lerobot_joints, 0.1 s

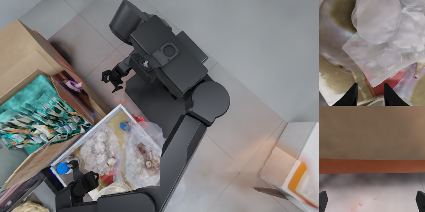R joints 34 8 -3 -110 0 -3 21, 360 -268 -191, 83 -9 -56, -1 -99 16, 99. L joints 95 -18 -112 50 87 -72 -66, 649 138 62, -9 1 -100, -97 21 9, 30. Torso joints 200. Base. Camera 288 167 801, -10 -11 -99, -76 65 0
{"right_j1.pos": 34.1, "right_j2.pos": 8.1, "right_j3.pos": -2.6, "right_j4.pos": -110.2, "right_j5.pos": 0.1, "right_j6.pos": -2.9, "right_j7.pos": 20.8, "right_grip.pos": 99, "left_j1.pos": 95.2, "left_j2.pos": -18.0, "left_j3.pos": -111.8, "left_j4.pos": 49.8, "left_j5.pos": 86.5, "left_j6.pos": -72.1, "left_j7.pos": -66.1, "left_grip.pos": 30, "t1.pos": 200.0, "forward.pos": 0.0, "left.pos": 0.0, "turn_left.pos": 0.0}

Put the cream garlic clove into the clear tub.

{"right_j1.pos": 34.1, "right_j2.pos": 8.1, "right_j3.pos": -2.6, "right_j4.pos": -110.2, "right_j5.pos": 0.1, "right_j6.pos": -2.9, "right_j7.pos": 20.8, "right_grip.pos": 99, "left_j1.pos": 95.0, "left_j2.pos": -18.4, "left_j3.pos": -111.2, "left_j4.pos": 50.5, "left_j5.pos": 84.7, "left_j6.pos": -71.4, "left_j7.pos": -65.5, "left_grip.pos": 30, "t1.pos": 200.0, "forward.pos": 0.0, "left.pos": 0.0, "turn_left.pos": 0.0}
